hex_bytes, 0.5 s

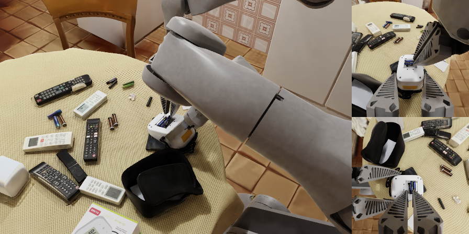R -19 783 723, -8 96 -27, -81 10 58, 15. L 9 802 675, -41 87 29, 58 0 81, 92. Camera 865, 0 75 66, 100 0 0

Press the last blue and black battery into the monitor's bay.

7FF807801800800800DE58008008008008008008FD
